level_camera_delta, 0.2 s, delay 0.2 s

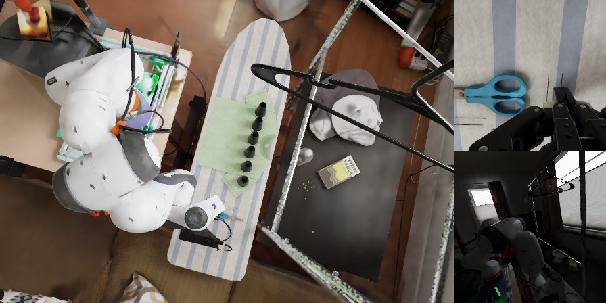R -94 1272 -55, 0 100 0, -97 0 23, 1. Camera 1425, 0 99 16, 100 0 0

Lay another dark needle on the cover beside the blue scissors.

R502502503500501501499
